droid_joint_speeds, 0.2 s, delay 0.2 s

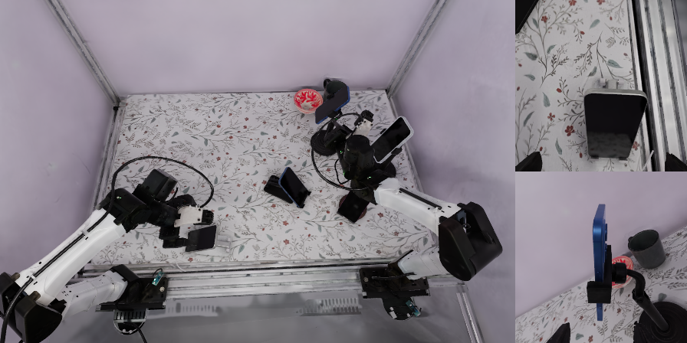R joints 30 86 49 24 27 40, 428 -243 227, 98 3 -21, -9 -84 -54, 48. L joints -37 66 56 -60 27 54, 145 195 160, -3 -53 -85, -100 9 -3, 94. Camera -107 32 971, 46 -3 -89, -4 -100 1

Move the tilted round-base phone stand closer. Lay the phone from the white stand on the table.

[0.00, 0.00, 0.00, 0.00, 0.00, 0.00, 0.50, 0.01, 0.00, 0.00, -0.01, 0.02, 0.01, 0.00]
